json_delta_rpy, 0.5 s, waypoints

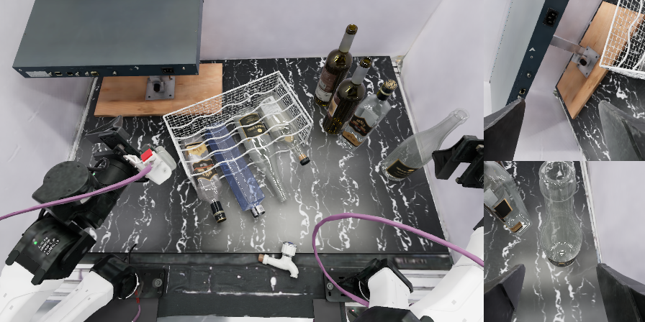R 253 -450 261, 91 -8 -41, -9 -100 0, 76. L 272 226 305, 93 -30 -18, -31 -45 -84, 77. Camera -9 -7 789, 42 2 -91, 1 -100 -2

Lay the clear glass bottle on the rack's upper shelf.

{"right": {"position": {"x": 0.8, "y": -0.1, "z": 0.5}, "rotation": {"roll": 0.3, "pitch": -0.1, "yaw": 0.6}, "grip": 0.88}, "left": {"position": {"x": 3.7, "y": 0.9, "z": 22.2}, "rotation": {"roll": -2.9, "pitch": -5.1, "yaw": 1.0}}}
